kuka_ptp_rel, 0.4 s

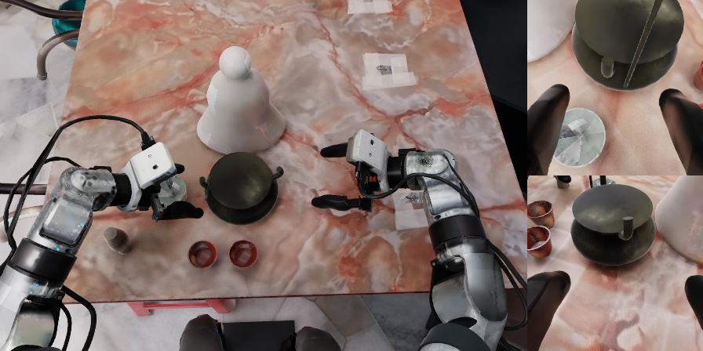R joints -48 -47 36 42 39 2 74, 350 -117 443, 21 86 -46, 97 -24 0, 75. L joints -46 57 -34 7 -31 39 -57, 341 109 423, 26 -65 -71, -92 -38 1, 67. Camera 76 -11 1059, 41 -1 -91, -3 -100 0

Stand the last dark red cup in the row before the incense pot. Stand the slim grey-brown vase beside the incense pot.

R: PTP_REL {A1 4.50, A2 -4.60, A3 -1.64, A4 -3.84, A5 1.71, A6 0.40, A7 -1.26}
R: GRIP(75.8)
L: PTP_REL {A1 1.43, A2 2.88, A3 1.54, A4 -2.71, A5 -1.29, A6 1.38, A7 0.19}
L: GRIP(69.9)
